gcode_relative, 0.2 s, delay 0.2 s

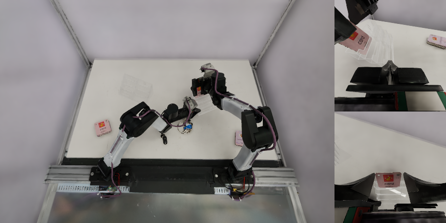R 470 -154 123, 82 39 -42, 42 -91 -1, 90. L 354 -153 41, 42 -90 -7, -91 -42 -2, 0. Camera -179 11 941, 50 2 -87, 2 -100 -1

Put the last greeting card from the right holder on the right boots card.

T1 G91 G1 X0.3 Y-0.1 Z-0.3 A0.0 B0.0 C0.0 S90.6
T2 G91 G1 X0.6 Y0.0 Z0.0
